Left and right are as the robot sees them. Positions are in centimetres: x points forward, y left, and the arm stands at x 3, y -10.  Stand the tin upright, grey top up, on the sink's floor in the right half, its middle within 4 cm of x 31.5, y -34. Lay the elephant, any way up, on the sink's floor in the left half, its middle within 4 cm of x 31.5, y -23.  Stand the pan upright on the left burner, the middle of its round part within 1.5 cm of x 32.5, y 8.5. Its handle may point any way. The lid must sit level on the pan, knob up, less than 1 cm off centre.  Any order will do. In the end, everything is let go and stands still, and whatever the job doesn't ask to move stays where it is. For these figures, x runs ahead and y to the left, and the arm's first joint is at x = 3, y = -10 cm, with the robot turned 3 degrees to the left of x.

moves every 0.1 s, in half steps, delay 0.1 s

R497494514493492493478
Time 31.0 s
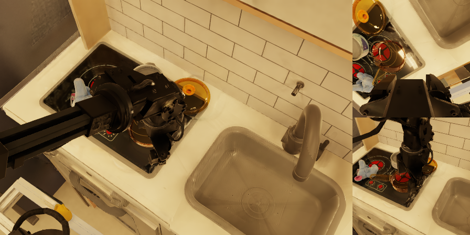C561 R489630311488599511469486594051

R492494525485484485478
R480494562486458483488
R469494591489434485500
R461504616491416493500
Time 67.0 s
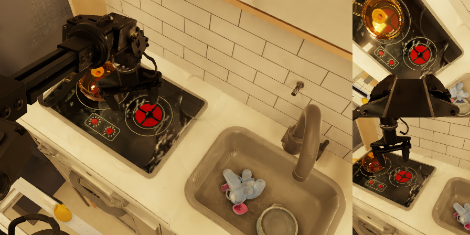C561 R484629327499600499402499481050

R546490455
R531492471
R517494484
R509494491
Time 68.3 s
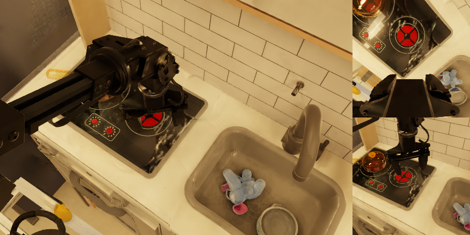C561 R492628318500600500401500483050

hold
hold
hold
hold
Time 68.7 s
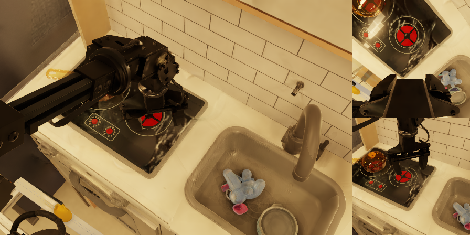C561 R492628318500600500401500483050

hold
hold
hold
hold
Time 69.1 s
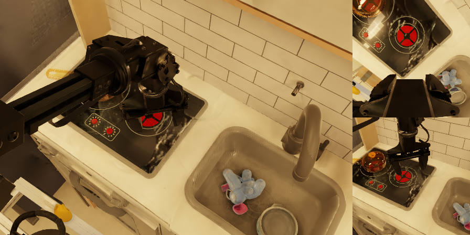C561 R492628318500600500401500483050

hold
hold
hold
hold
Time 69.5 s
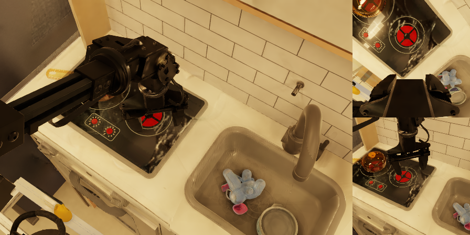C561 R492628318500600500401500483050

done
